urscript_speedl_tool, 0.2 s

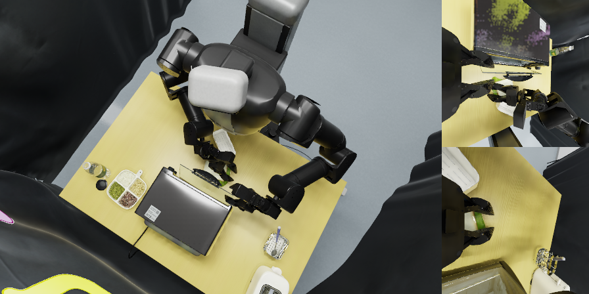R 64 1428 226, 55 75 -36, -40 -14 -91, 36. L 35 1263 130, -56 77 32, 50 0 87, 32. Camera 1455, 0 97 25, 100 0 0

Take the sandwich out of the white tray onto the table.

speedl(in_tool([-0.038, 0.010, -0.032, 0.00, 0.00, 0.00]), a=5) # right
rq_move(154) # right
speedl(in_tool([0.000, 0.000, 0.000, 0.00, 0.00, 0.00]), a=5) # left
rq_move(166) # left
